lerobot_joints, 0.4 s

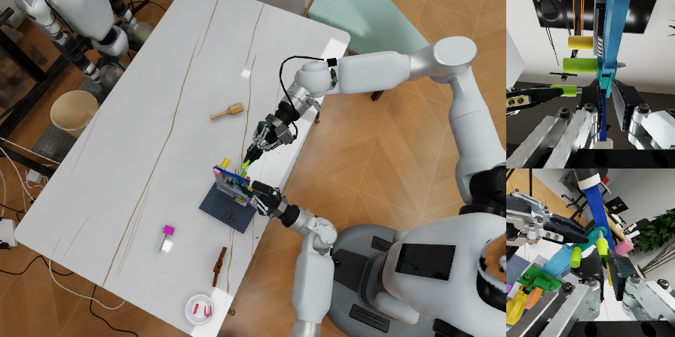R joints -141 -32 102 84 53 34 -36, 588 -58 262, 26 95 -19, 70 -5 71, 12. L joints 12 -65 52 -104 153 11 73, 582 -1 237, 90 -7 43, 8 100 -1, 16. Camera 450 205 1100, 13 -28 -95, -91 -41 0
{"right_j1.pos": -140.7, "right_j2.pos": -32.0, "right_j3.pos": 101.6, "right_j4.pos": 84.2, "right_j5.pos": 52.7, "right_j6.pos": 33.7, "right_j7.pos": -36.4, "right_grip.pos": 12, "left_j1.pos": 12.3, "left_j2.pos": -64.6, "left_j3.pos": 52.3, "left_j4.pos": -104.0, "left_j5.pos": 152.9, "left_j6.pos": 10.8, "left_j7.pos": 72.8, "left_grip.pos": 16}

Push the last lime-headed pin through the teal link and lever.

{"right_j1.pos": -143.4, "right_j2.pos": -32.5, "right_j3.pos": 105.9, "right_j4.pos": 84.0, "right_j5.pos": 51.7, "right_j6.pos": 32.1, "right_j7.pos": -37.4, "right_grip.pos": 0, "left_j1.pos": 12.3, "left_j2.pos": -64.6, "left_j3.pos": 52.3, "left_j4.pos": -104.1, "left_j5.pos": 152.9, "left_j6.pos": 10.8, "left_j7.pos": 72.9, "left_grip.pos": 0}
